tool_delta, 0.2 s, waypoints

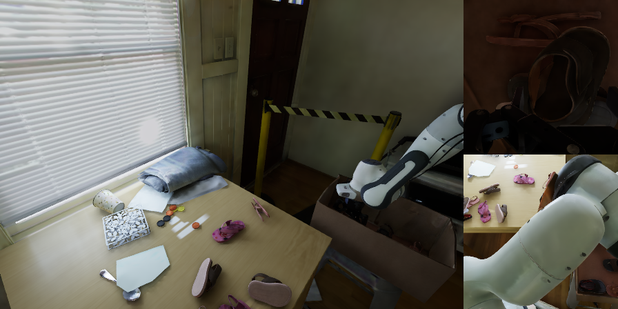R 561 817 740, -4 100 -4, 53 -1 -85, 88. Camera 754, 2 52 85, 100 -3 0

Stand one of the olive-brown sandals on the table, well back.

R502498513501500501499
